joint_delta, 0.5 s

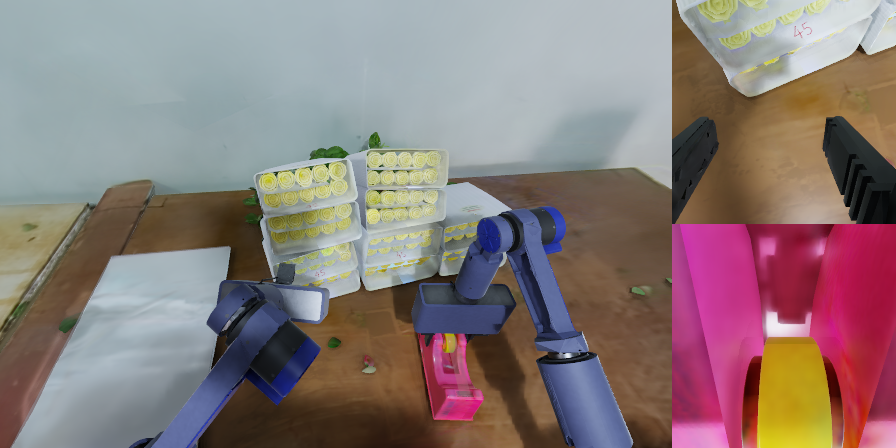R joints -19 92 78 -90 4 121 15, 632 -220 90, -1 -1 -100, -2 -100 1, 63. L joints 14 116 -51 -84 18 97 -34, 669 76 179, 60 -7 -79, -11 -99 0, 46. Base. Camera 325 -1 674, 74 -1 -67, 0 -100 1

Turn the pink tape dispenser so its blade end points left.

R456534589444406514743459 L500500500500500500500499 B500500500
